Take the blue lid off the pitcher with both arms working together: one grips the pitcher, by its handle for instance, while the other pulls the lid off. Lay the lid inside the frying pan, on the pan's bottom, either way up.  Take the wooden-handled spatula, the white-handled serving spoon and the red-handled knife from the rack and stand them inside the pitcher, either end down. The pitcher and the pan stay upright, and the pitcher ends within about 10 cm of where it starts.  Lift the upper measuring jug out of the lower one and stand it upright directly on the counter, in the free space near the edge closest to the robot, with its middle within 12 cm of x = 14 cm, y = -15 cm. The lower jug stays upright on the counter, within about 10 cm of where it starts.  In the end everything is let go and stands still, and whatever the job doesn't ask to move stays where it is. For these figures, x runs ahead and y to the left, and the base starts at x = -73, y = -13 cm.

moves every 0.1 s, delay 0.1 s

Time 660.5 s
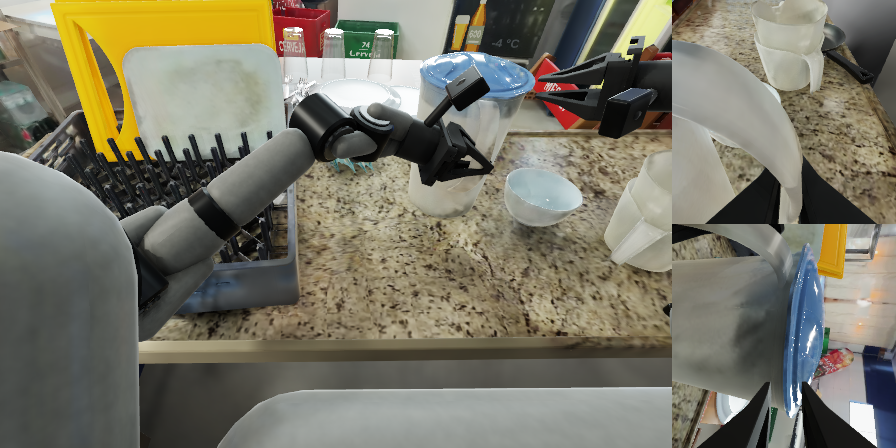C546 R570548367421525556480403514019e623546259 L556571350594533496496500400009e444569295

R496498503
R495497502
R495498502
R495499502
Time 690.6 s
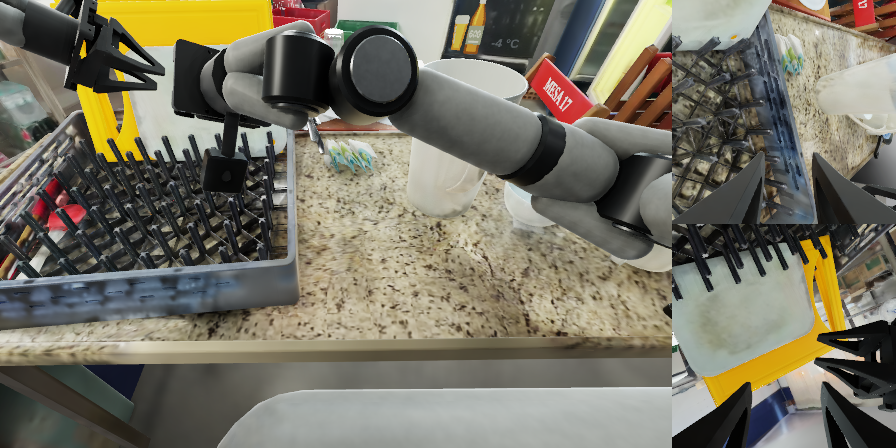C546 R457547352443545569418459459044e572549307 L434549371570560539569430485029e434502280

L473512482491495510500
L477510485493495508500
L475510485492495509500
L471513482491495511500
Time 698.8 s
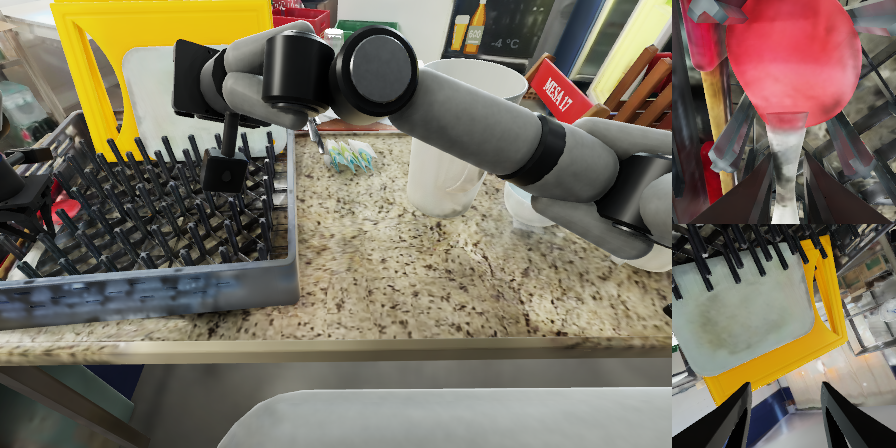C546 R457547352443545569418459459044e572549307 L383599339500600501598499518019e431513283

L500480500
L500462500
L500451501
L501452502
L507458505502501497490
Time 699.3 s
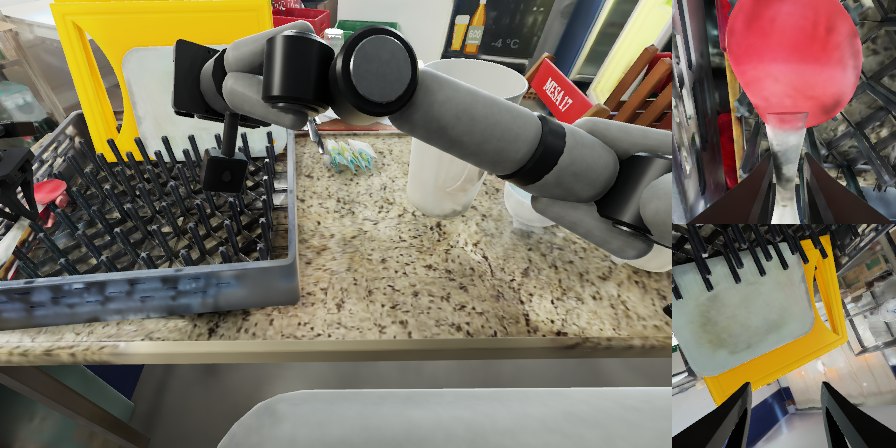C546 R457547352443545569418459459044e572549307 L383585338501600501599499517019e433508281

L514463509504502494490
L522473514506502491490
L526479518508502489490
L521486514506502491490
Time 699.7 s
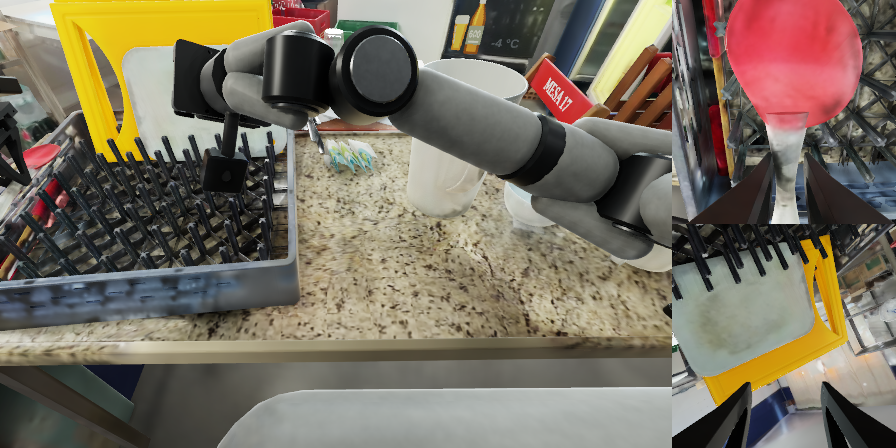C546 R457547352443545569418459459044e572549307 L389572342510599507598489515019e436503280

L521487515506502491490
L527485518508503488490
L524486516507503490490
L524486517508503490490
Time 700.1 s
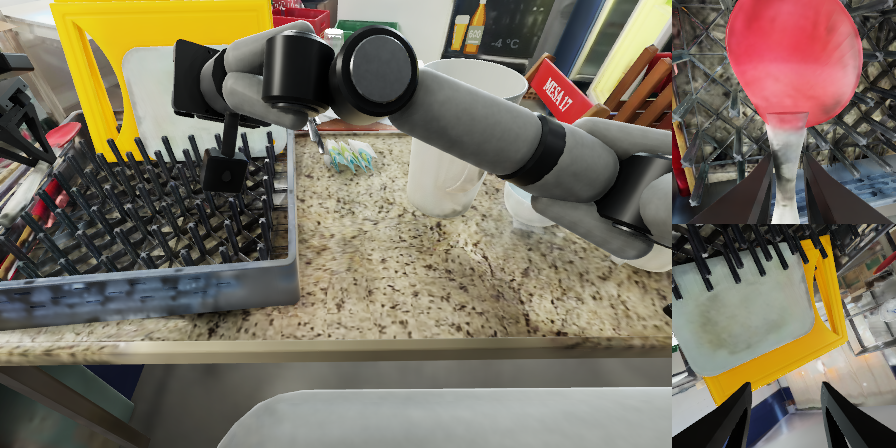C546 R457547352443545569418459459044e572549307 L398567347524596514596474511019e437501280

L528486519509503488490
L524487517508503490490
L523486516507503490490
L528485518508503488490
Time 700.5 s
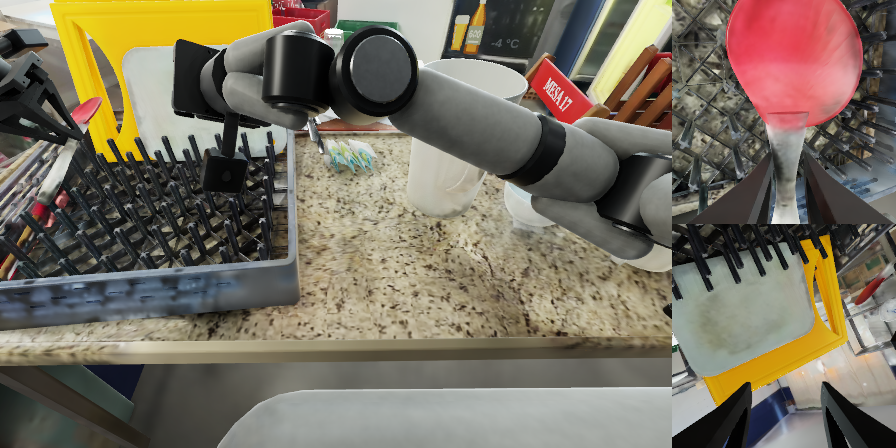C546 R457547352443545569418459459044e572549307 L408562354538590523592460505019e437500279

L525487516507503489490
L523488515507503490490
L527486518509503488490e495501500
L523488516508503490490
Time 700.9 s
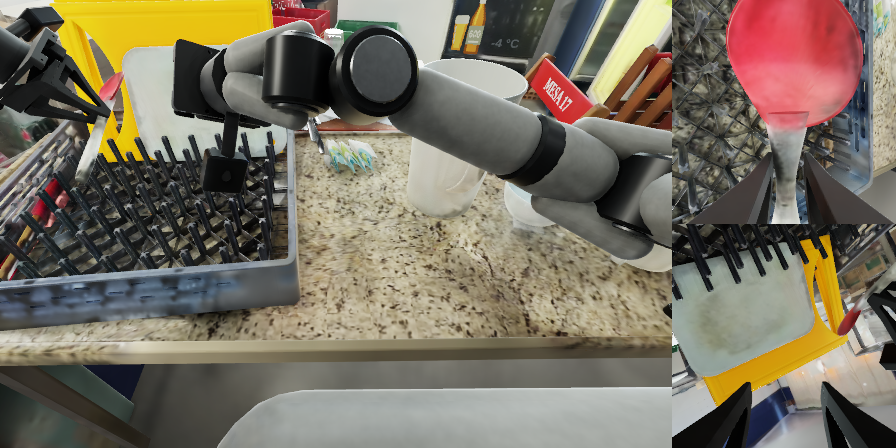C546 R457547352443545569418459459044e572549307 L419556361552579531584446497019e438500280

L520490514506503491490
L524490516507503489490
L525488516507503489490
L524488515507503490490
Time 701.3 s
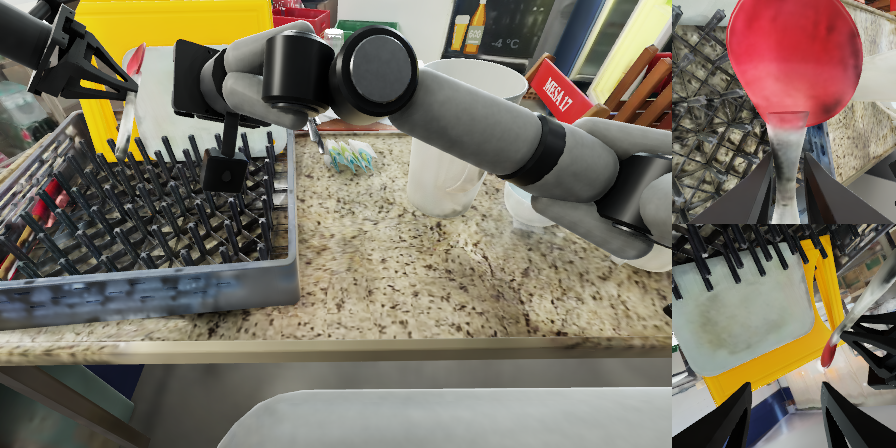C546 R457547352443545569418459459044e572549307 L428550367564568536575435488019e437500280

L526488517508503489490
L523489515507502490490
L519492512505502492490
L517493511505502493490
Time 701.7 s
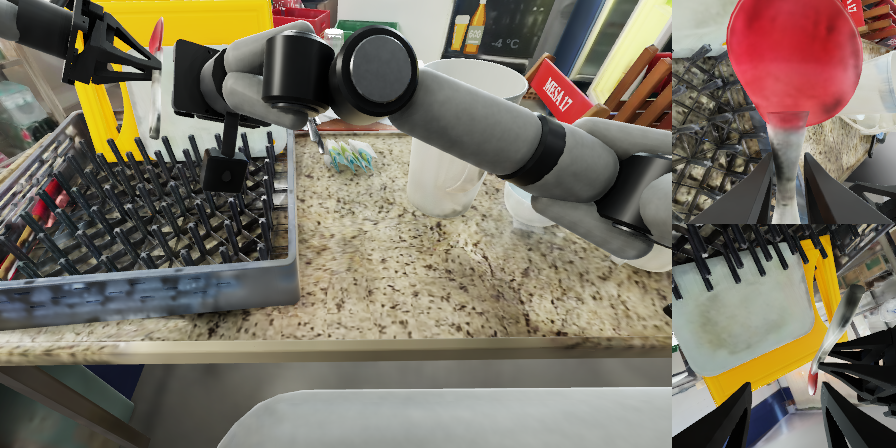C546 R457547352443545569418459459044e572549307 L436545372574554541565427480019e437501281

L515494510505502494490e496504502
L512495508504502496490
L508497506503501497490
L504497505502500497490
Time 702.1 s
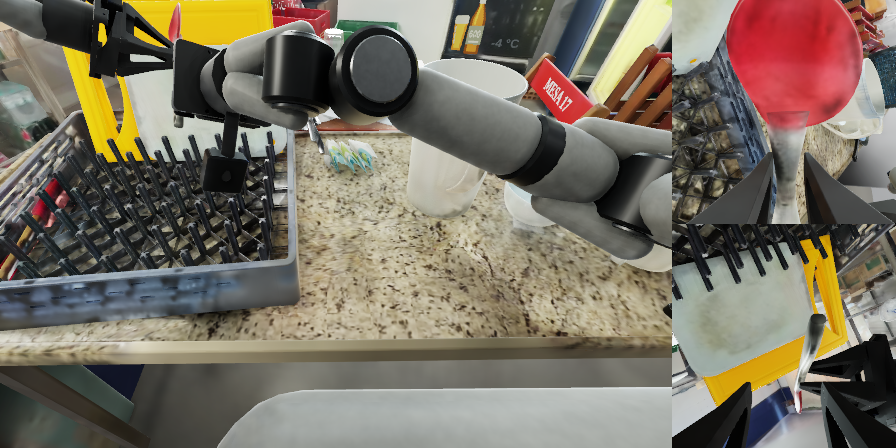C546 R457547352443545569418459459044e572549307 L443542376579546541559423474019e436502282

L504497505502500498490
L506497505502501497490
L507496505503501497490
L508497505503501497490
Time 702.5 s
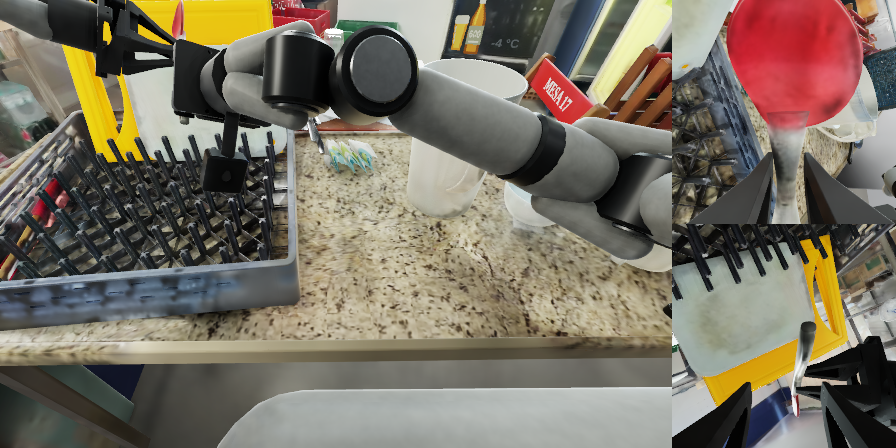C546 R457547352443545569418459459044e572549307 L444541377580543541556422472019e436503283

L504498504
L502500503
L500500502
hold
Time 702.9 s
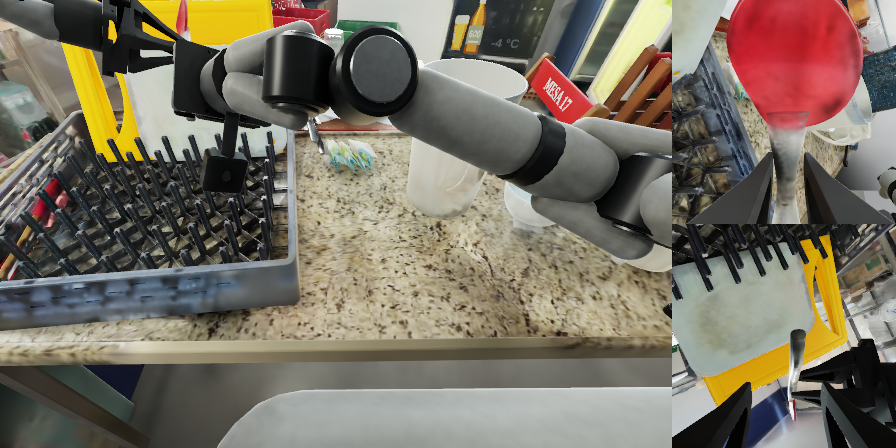C546 R457547352443545569418459459044e572549307 L446541378581540542554421471019e436503283

hold
L501499502
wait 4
R492503508
R487507513
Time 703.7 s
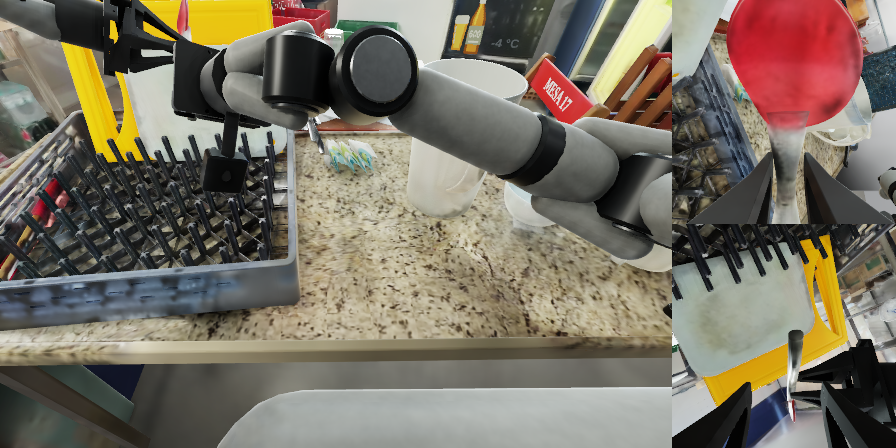C546 R457547353443545569418459460044e572549307 L446541378582540542554421470019e436503283

R488507511
R489504507
R489503507
R491504507
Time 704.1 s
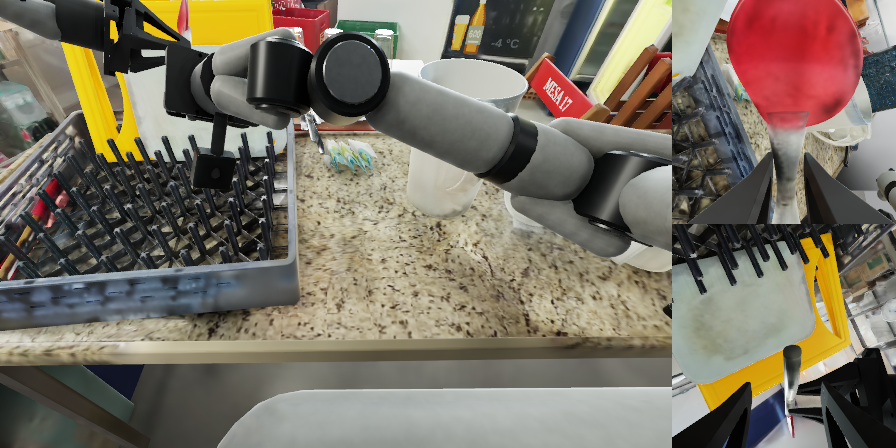C546 R452549357444545569418459460044e568549308 L446541378581540542554421470019e436503283

R492503506
R493502505
R494502504
R494502503
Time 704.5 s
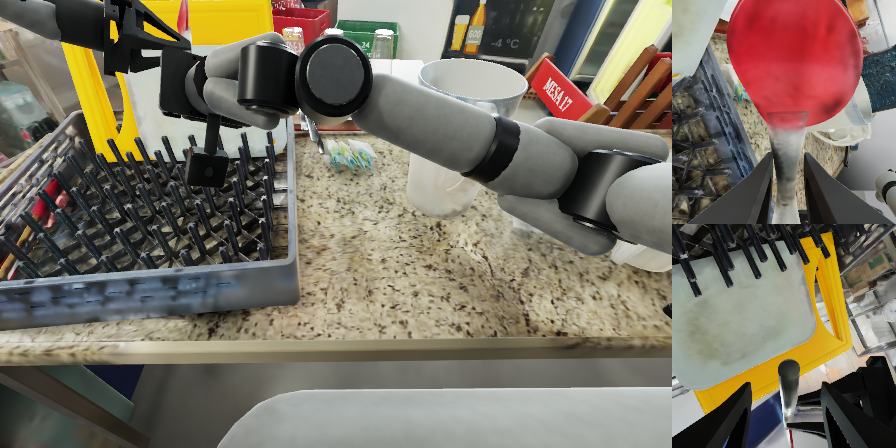C546 R450551360444545569418459460044e565549309 L446541378581540542554421470019e436503283

R494502504
R495502503
R497501502
hold
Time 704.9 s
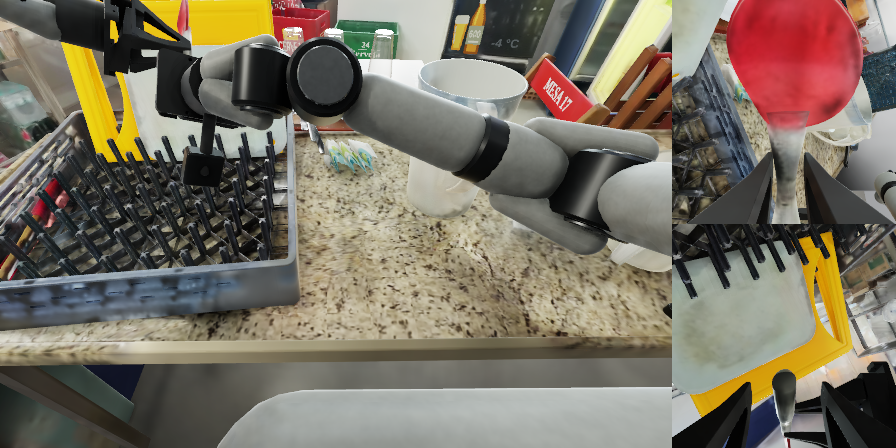C546 R448551361444545569418459460044e563549309 L446541378581540542554421470019e436503283

R499500500500499500460
R499500500500499500460
R498498498500499501470
R498497497500499501477 L502499499
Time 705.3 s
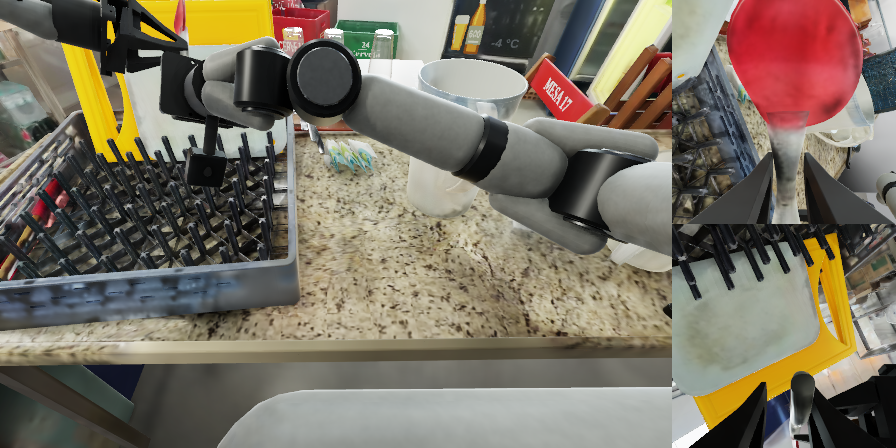C546 R448553362445546570417459461025e563549309 L445541378581541543555422471019e436503283

R498497497501499501477 L502499500
R498497497500499501477 L502499500
R498498497 L502499500
R498498498
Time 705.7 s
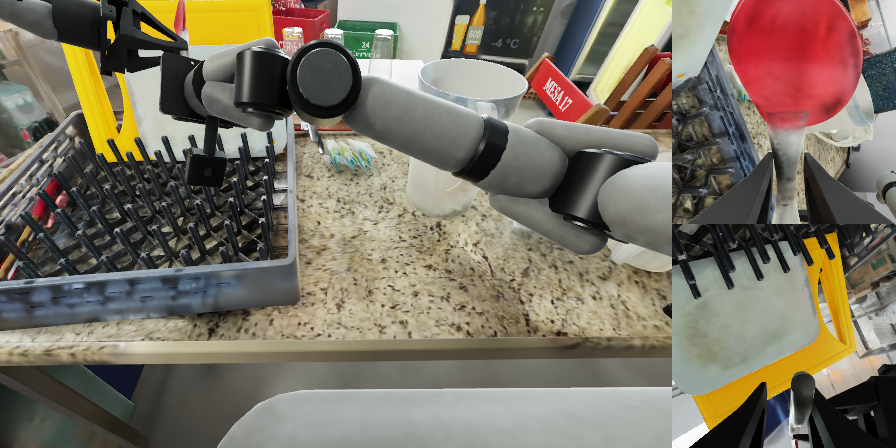C546 R448553362445545570417460461024e563549309 L445541378581541543555422471019e436503283

R498498498
R498498498
R498498498
R498497498
R498497498
R498498498
R498498498
R498498498
R498498498
R498498498
R498498498
R498497498
R499498498 L502500500500500500528
R499498498 L502499500500500500528
R499499499 L501499500500501500523
R504504506 L495500499500499501505
R504504505 L496500499
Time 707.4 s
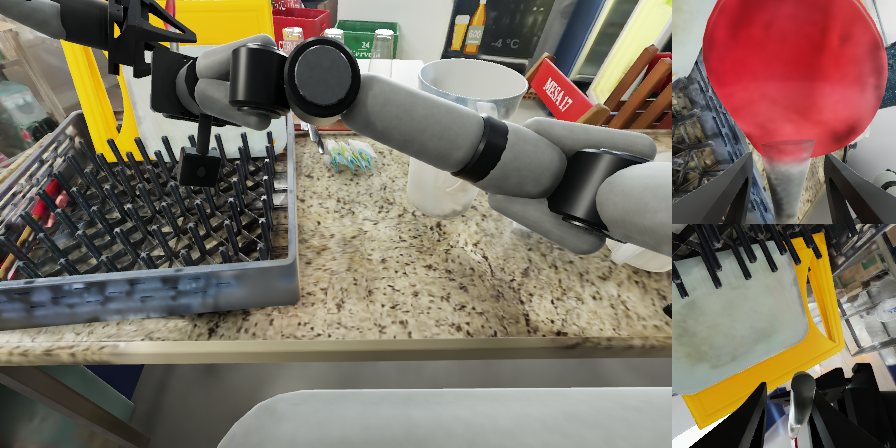C546 R447551360442544569419458458024e563549309 L447541379582540541553421469045e437503283

R504504504 L495500500
R503502503 L497500500
R502501502 L495497498
R501501502 L491495496
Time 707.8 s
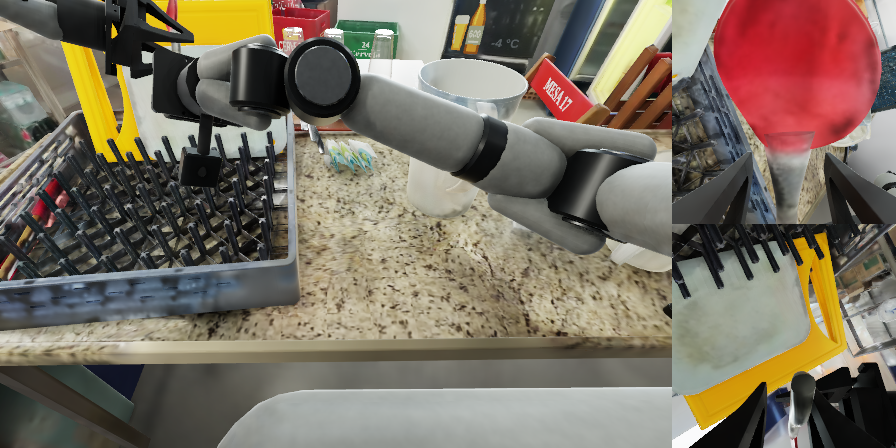C546 R447551360442544569419459459024e563549309 L446541378582540542554421470045e436503283

R503499502 L482494491499500501480
R505497501498502501490 L473494489499499503480
R512492502495505504490 L468503487496497507489
R518486504493507507490 L465510487495495511500
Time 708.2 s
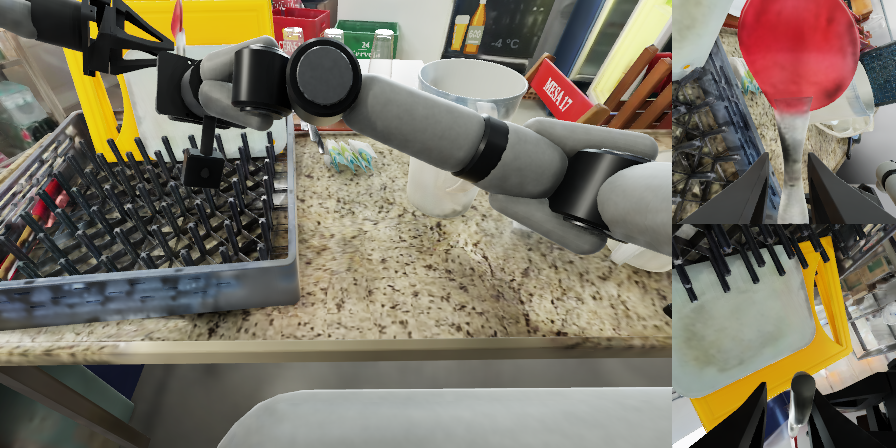C546 R449551361444546569418458462024e563549309 L439541375580544541557423471024e436503283

R514489502494505506490 L477507491497497508500
R515492502493506505490 L477510491496497509500
R519488502491508507490 L472515490495496513500
R518485502492507507490 L474513491495496512500
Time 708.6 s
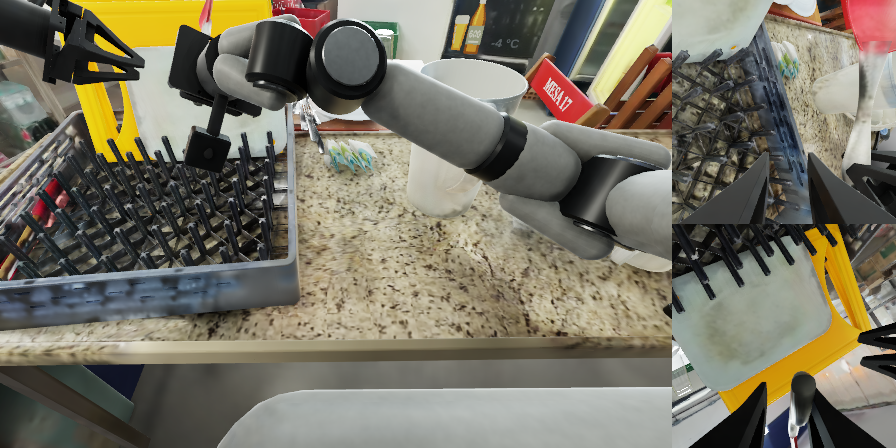C546 R455547362447549569419448474024e566551308 L428546371571557541568430478024e436502281

R518489502491507507490 L473513491495496512500
R520489502490508508490 L471515490495496513500e493500495
R518488502492507507490 L473514491495496512500e492501495
R518489501492507507490 L473515489495496511500
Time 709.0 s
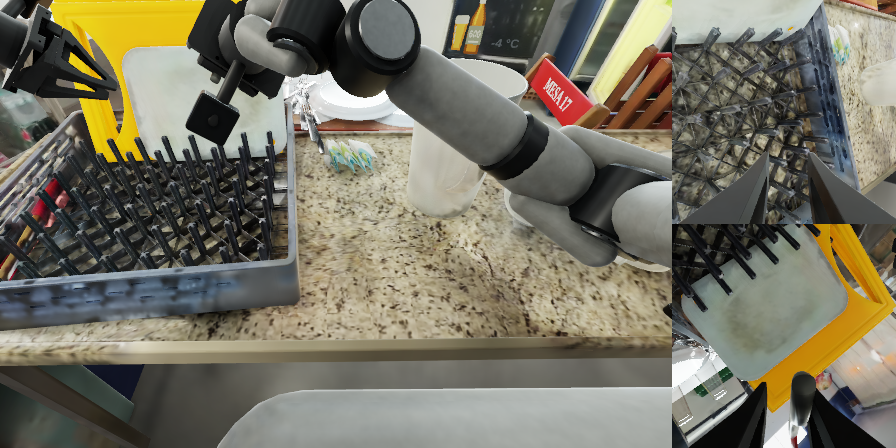C546 R463542364449552568423437491024e569554308 L417551367557571541581443486024e435502280

R520487502491508508490 L471520488494496512500
R518487503492507507490 L475518489494497511500
R518489502492506506490 L473517490495496512500
R519487501491507507490e509494499 L470517489495496514500
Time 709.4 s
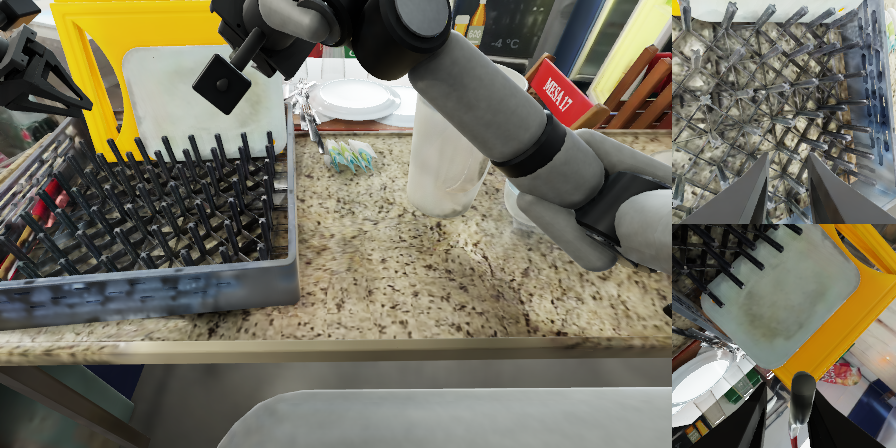C546 R470537365451556567429430507024e571555307 L407557363543582537590456494024e433502279

R518487502492507507490e511490499 L473515489495497511500
R519489502492507506490 L475516491495497511500
R520482501492508508490 L472518490495496513500
R517485501493507507490 L475516491495497512500
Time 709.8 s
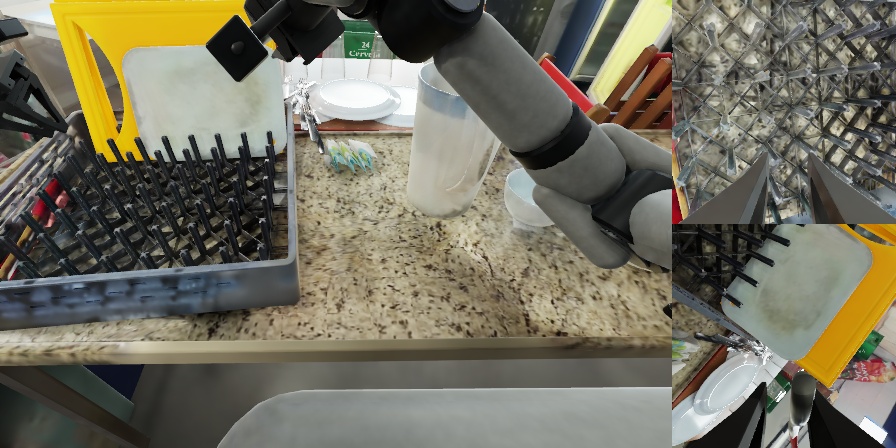C546 R478534367452560564438425524024e574554307 L395564359526591533596472502024e433503279

R516488501492507506490e512483499 L474516491495497512500
R519486501491508507490e516478499 L471518490495497513500
R519483504494507506490 L474517490495497512500
R519482502493507507490 L474517491495497512500
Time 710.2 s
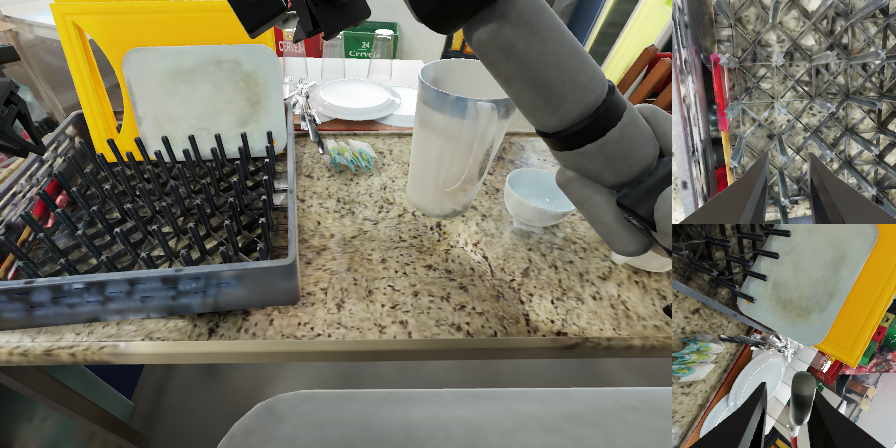C546 R486529368453564561449424541024e578550306 L385571355508596527599489508024e432505279

R520485500490508508490e512481498 L472519491495497512500
R516486501493507506490e515476497 L478517493496498509500
R520482504494508506490 L485521496497498506500
R524479504491510509490 L486525500498499506500
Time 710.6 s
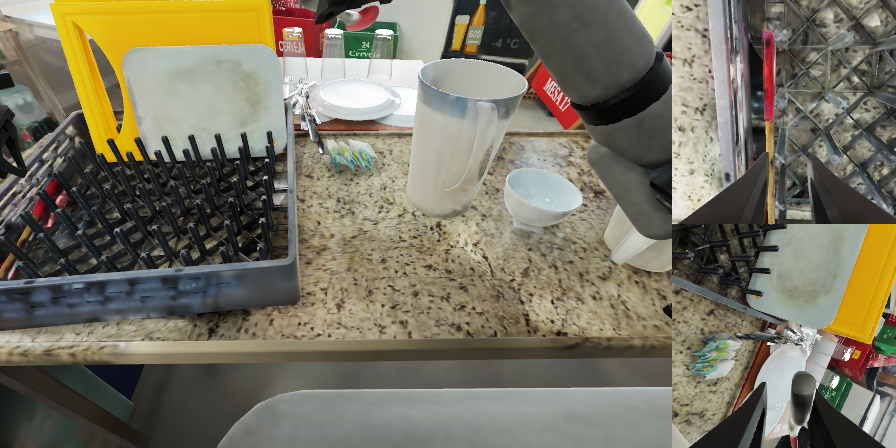C546 R493525368453568557461426555024e582544306 L376578352494598521599504512024e432509281

R528479504488512510490e512478496 L491524501498499504500
R526482503487511509490e514472494 L498518502
R529478506489512509490 L500507503e496504500
R529477506489512510490 L499502501e496501498
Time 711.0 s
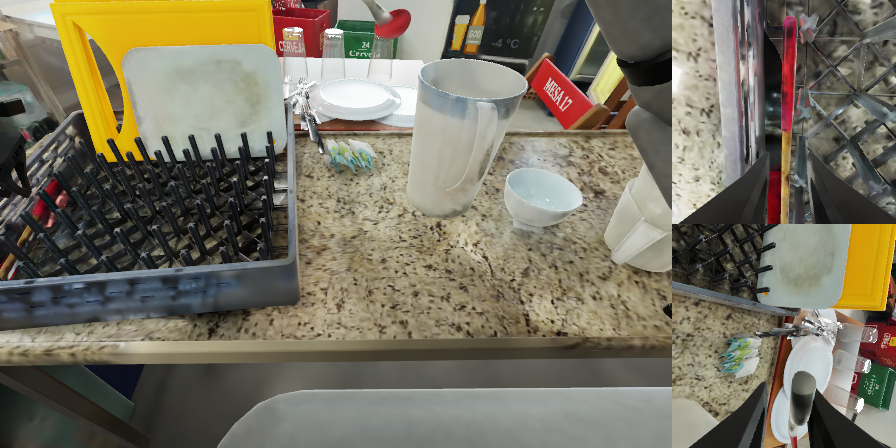C546 R503517370452571551481434573024e585537305 L373586352490598518599508513024e432513284

R527482504488511510490e510475493 L497500497
R527481504488511509490e512470491 L498500497
R531476506489512509490
R530476505489512510490
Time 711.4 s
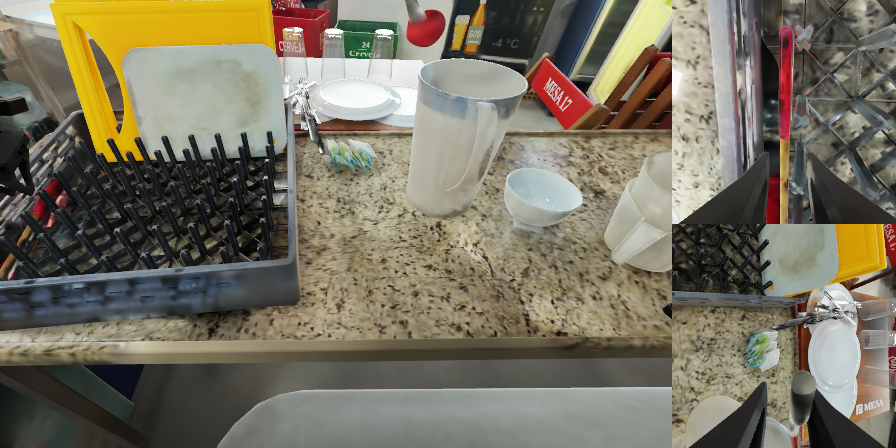C546 R515511372449573545502448586024e588529302 L373586352489598519599509512024e431513284

R527480503487511509490e506472490
R526481503487511509490e506468488
R529476505490512509490
R524480504491511508490
